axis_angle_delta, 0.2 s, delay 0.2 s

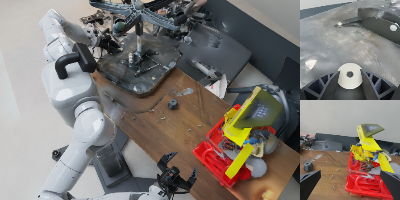R 258 -420 331, 89 36 -29, 38 -92 2, 90. L 373 541 70, 78 -26 -56, -31 -95 0, 38. Camera 6 -584 1216, 26 47 -84, 88 -48 0

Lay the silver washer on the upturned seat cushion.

right gripper: 8.9
left position: 0.0 0.1 0.0; rotation: -0.16 0.16 0.97 0.3; gripper: 5.0
